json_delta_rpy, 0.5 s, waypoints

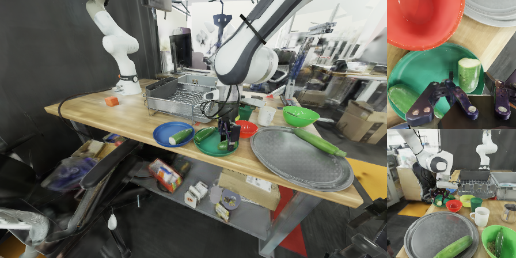R 560 184 28, -27 8 -96, -92 26 28, 63. Camera 263 485 359, 74 -39 -54, -45 -89 2

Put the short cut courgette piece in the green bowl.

{"arm": {"position": {"x": -0.2, "y": 0.0, "z": -0.1}, "grip": 0.20}}
